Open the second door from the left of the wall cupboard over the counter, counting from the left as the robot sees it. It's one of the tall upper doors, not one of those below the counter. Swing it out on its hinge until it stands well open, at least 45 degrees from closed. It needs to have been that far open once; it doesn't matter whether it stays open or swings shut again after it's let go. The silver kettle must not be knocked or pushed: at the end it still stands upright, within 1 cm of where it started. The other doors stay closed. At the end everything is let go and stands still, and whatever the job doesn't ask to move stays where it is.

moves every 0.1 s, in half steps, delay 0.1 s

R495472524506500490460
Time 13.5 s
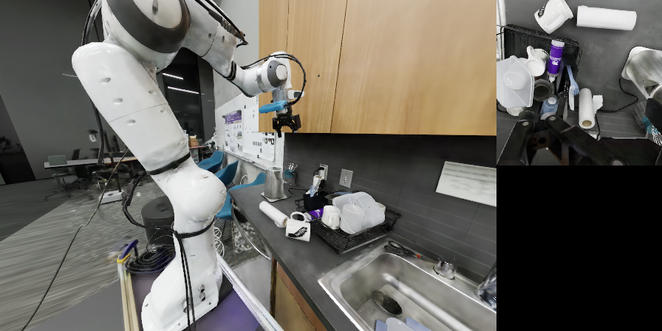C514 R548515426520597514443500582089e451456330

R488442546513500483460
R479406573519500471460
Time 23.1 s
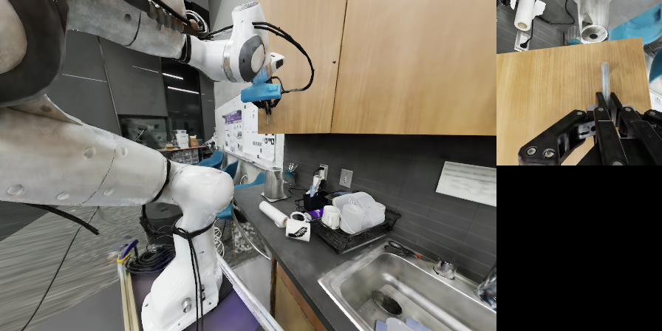C514 R525483421528563573406502534016e442481281

R491490488500498500526
R482472465500498502516
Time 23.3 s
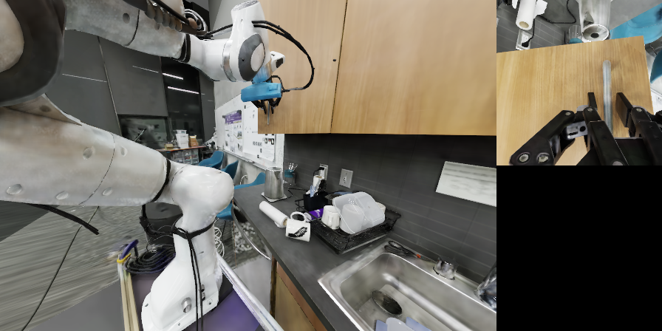C514 R525483421529562573406502535034e441481281

R473458443498498502507
R463446424
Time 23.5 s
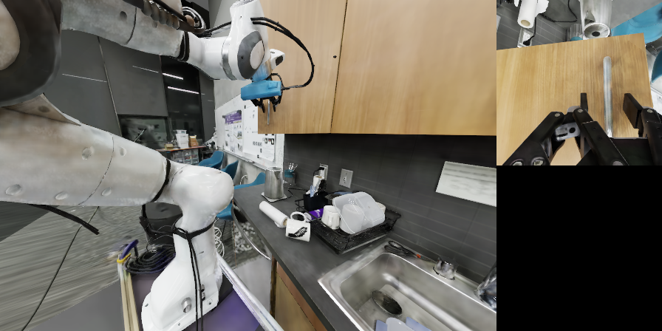C514 R525481420529562573406503535046e440481281

R460440414
R467460434
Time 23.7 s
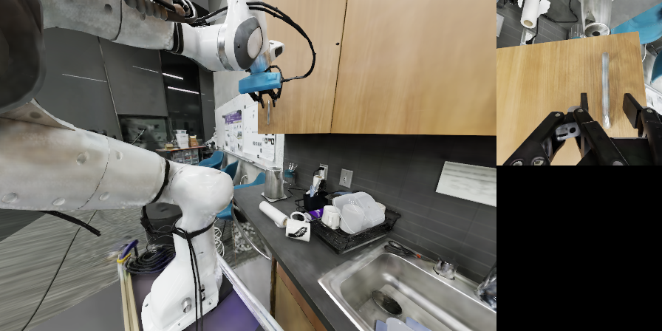C514 R523476415530562572407503536046e438484280

R476484459
R483504481498496504500
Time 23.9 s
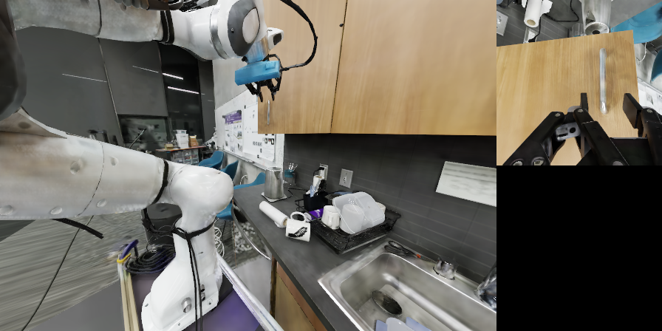C514 R521471410530562573407503536046e437486278

R488514491498496504500
R490514496498496504500
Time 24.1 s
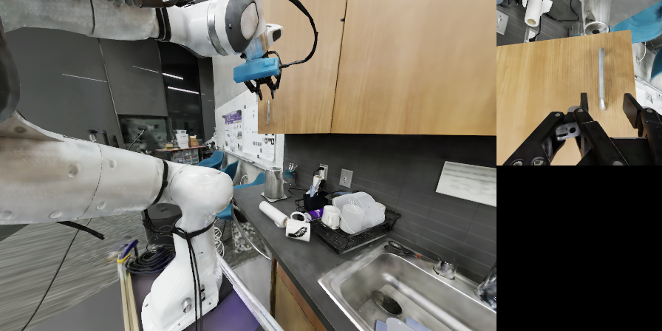C514 R521470409530561573407503536046e436487277

R490514496498496504500
R490512496498496504500
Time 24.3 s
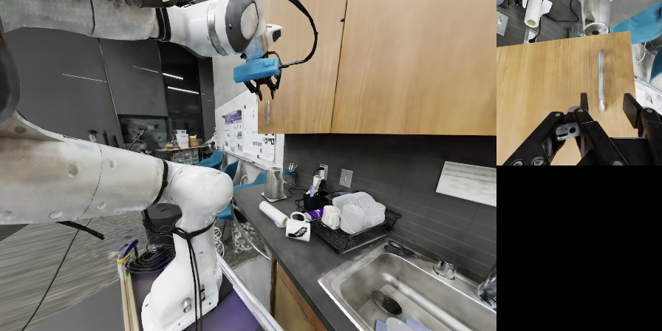C514 R520471409530562573407503536046e436487277

R492508496
R494504498
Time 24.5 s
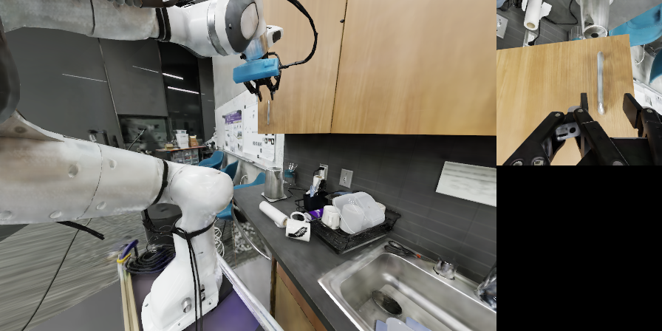C514 R520472408529563572406503535046e436487277

R494502498
R496500500
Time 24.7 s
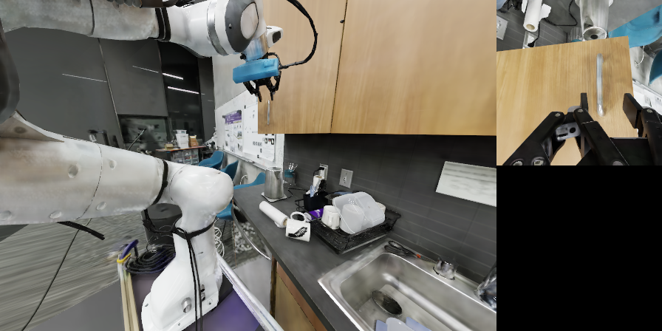C514 R520472408529563572406503535046e436487277

R496502500
R496502502
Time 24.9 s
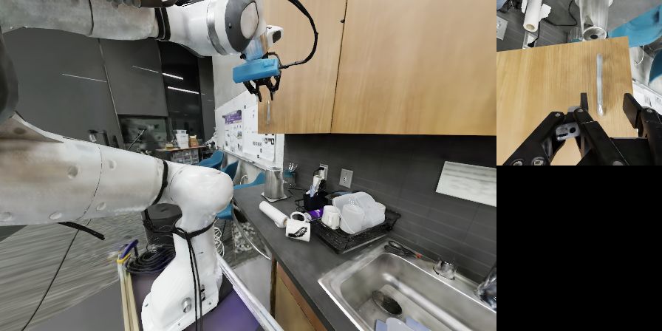C514 R520472408529563572406503535046e436488277

R496502504
R498500504
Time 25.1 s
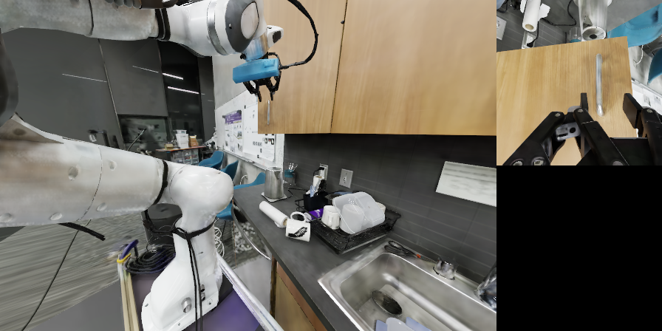C514 R520472408528563572406502535046e437488277

R500500502
hold
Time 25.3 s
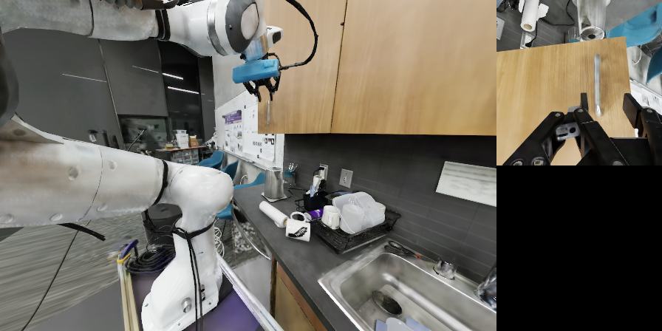C514 R519472408527563573406502534046e437488276

hold
hold
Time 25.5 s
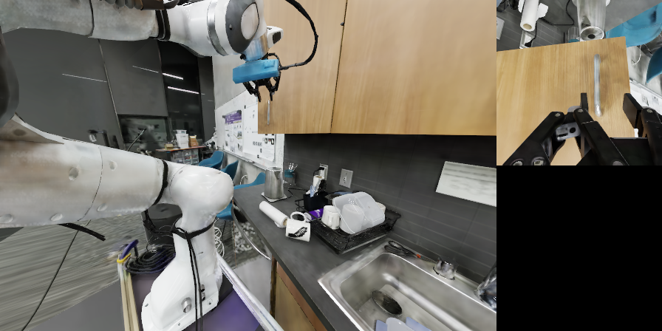C514 R519472408527563573406502534046e437488276

hold
hold
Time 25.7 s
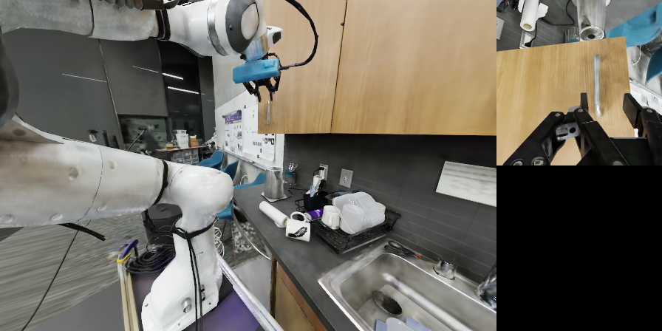C514 R519472408527563573406502534046e437488276

hold
hold
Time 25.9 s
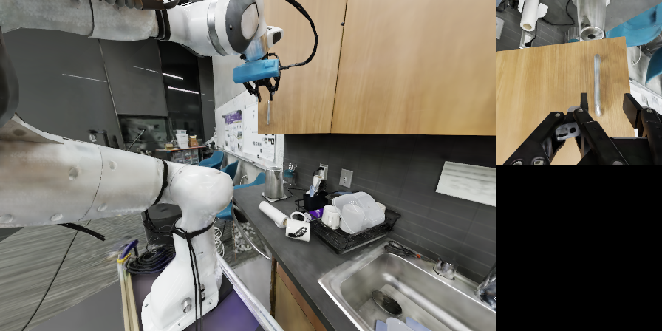C514 R519472408527563573406502534046e437488276

hold
hold
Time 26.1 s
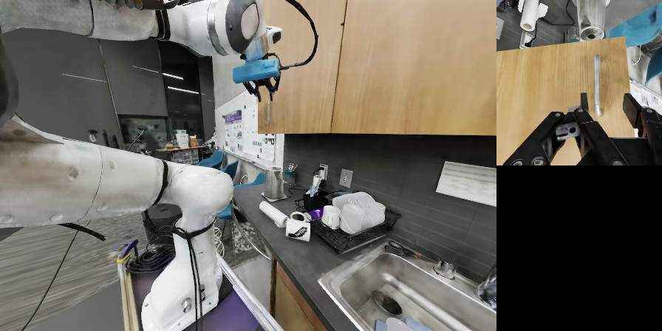C514 R519472408527563573406502534046e437488276

hold
hold
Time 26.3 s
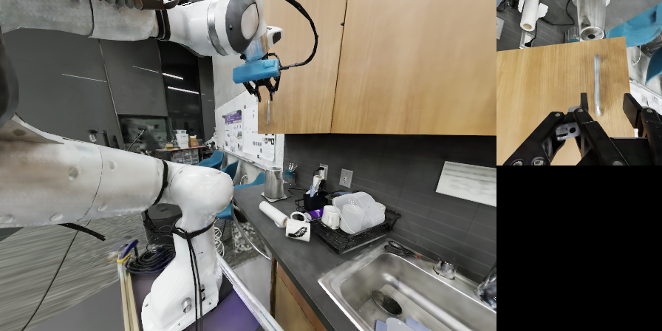C514 R519472408527563573406502534046e437488276

hold
hold
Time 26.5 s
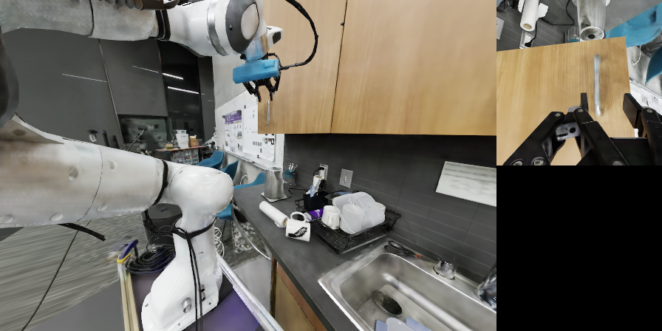C514 R519472408527563573406502534046e437488276

done
